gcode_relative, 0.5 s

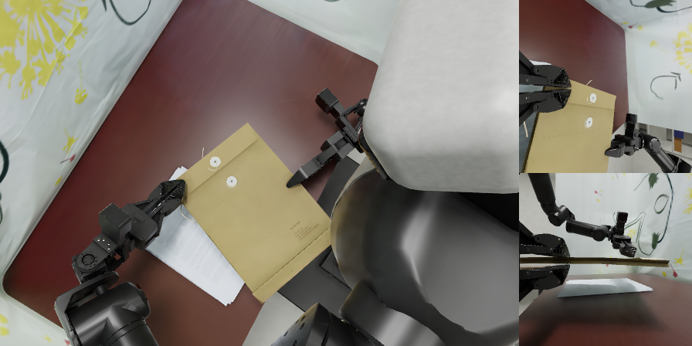R 171 26 103, 28 96 0, 0 -1 -100, 11. L 370 176 124, -2 -88 -48, -100 1 0, 0. Camera 158 168 920, 10 -14 -98, -81 -59 0

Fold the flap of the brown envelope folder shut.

T1 G91 G1 X14.3 Y-73.6 Z3.1 A-4.9 B2.6 C-19.9 S0.0
T2 G91 G1 X22.5 Y18.2 Z50.2
